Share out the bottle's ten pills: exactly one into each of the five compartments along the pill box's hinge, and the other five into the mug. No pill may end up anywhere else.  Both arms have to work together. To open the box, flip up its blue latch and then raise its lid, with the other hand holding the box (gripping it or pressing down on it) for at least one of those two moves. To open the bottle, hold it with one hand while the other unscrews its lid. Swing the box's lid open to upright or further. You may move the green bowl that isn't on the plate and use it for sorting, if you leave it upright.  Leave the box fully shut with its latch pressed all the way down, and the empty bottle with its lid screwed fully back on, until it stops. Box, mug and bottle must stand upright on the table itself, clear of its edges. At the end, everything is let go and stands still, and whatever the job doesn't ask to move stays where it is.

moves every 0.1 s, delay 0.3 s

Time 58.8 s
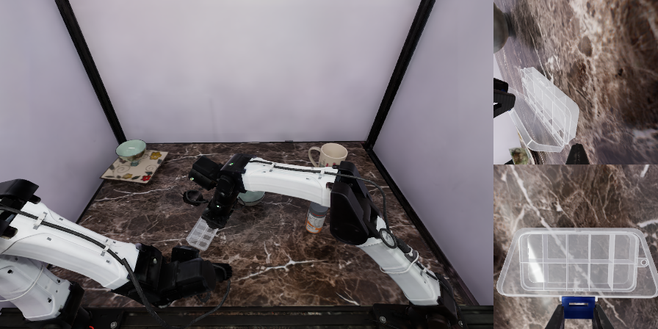C540 R469649355469594511537502593025 L462654334515564575489576436000

R498496500 L501498500
hold
hold
R499501499500499500519
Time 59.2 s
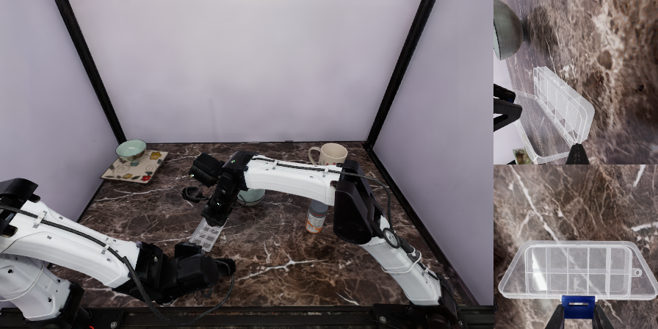C540 R469646355467593512537501593025 L464652336518562577492579439000

R499501499500499500519
R499500499500500500514
R500501500
hold
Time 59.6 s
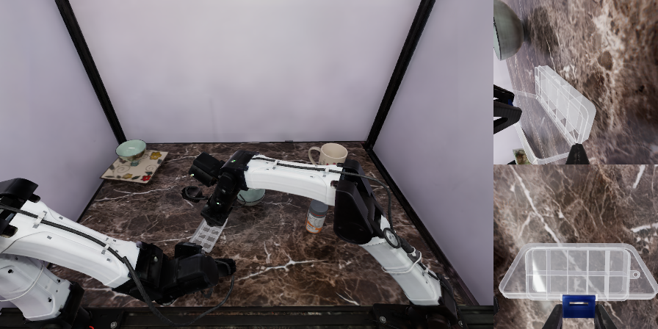C540 R469646355466593512537502593035 L464652336518562577492579439000

hold
hold
hold
hold
L499502499
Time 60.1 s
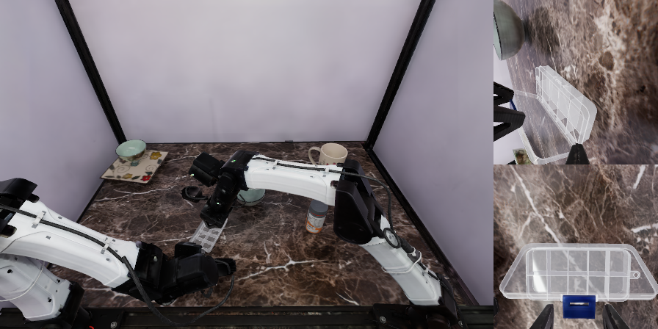C540 R469646355466593512537502593042 L465651336518561577493579439000

hold
hold
hold
R500504500501500502500 L503502507
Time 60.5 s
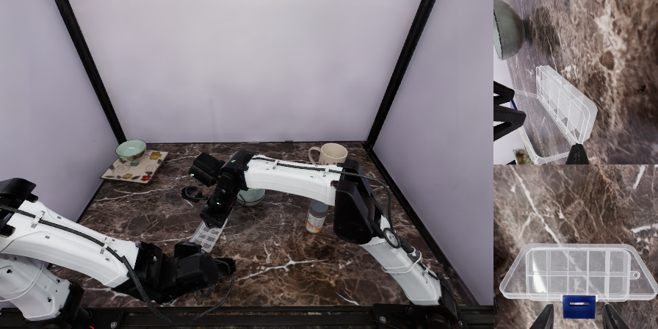C540 R469646355466593512537502593042 L464651336518561577493579439000

R500508500502500505500 L506502516
R501511500503500508500 L510503524
R499509501504500510500 L514504526
R494505504506500513500 L517508523
R491503506506501514500 L516511520500503499500
R491501506505501512500 L514510512
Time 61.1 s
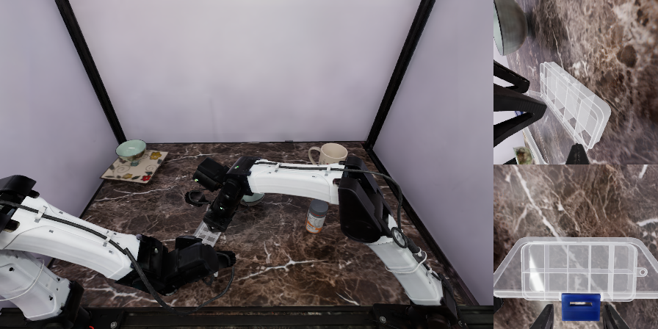C540 R471650354465593513537502593042 L464651341516562577494579438000

R491501506504501511500 L512512507
R492501505504501510500 L511513503
R496502504503501508500 L509514502
R497500503502500506500 L506515501
